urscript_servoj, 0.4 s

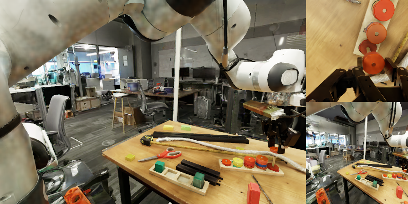R joints -8 56 -9 -71 9 128 18, 735 -191 97, 1 -1 -100, 60 80 0, 35. Camera 65 -299 395, 62 76 -21, 77 -64 -3
servoj([-0.1424, 0.9798, -0.1616, -1.2354, 0.1558, 2.2337, 0.3153])
rq_move(145)

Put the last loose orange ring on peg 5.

servoj([-0.1494, 0.9989, -0.1541, -1.2370, 0.1569, 2.2474, 0.3116])
rq_move(254)
